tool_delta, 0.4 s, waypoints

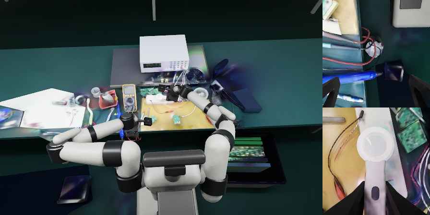R 40 1087 711, -42 89 18, 18 -12 98, 26. L -162 1029 460, 0 100 3, 6 3 -100, 89. Camera 1169, 0 86 51, 100 0 0

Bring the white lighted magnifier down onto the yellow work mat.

R431484478524505461486
